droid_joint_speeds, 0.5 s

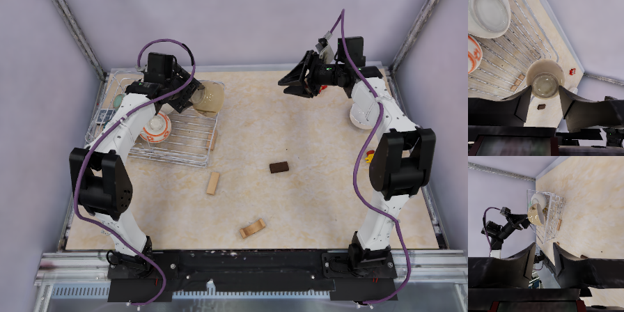R joints 6 110 98 -26 -48 42, 467 -114 244, 43 80 -41, 5 -48 -88, 39. L joints -12 102 89 -31 3 -60, 474 162 202, 69 -22 -69, 45 -61 65, 59. Camera -162 16 957, 48 3 -88, 0 -100 -3

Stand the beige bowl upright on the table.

[0.09, 0.06, -0.03, 0.50, -0.30, 0.58, 0.55, -0.08, -0.36, -0.68, 0.81, 0.18, -0.38, 0.78]
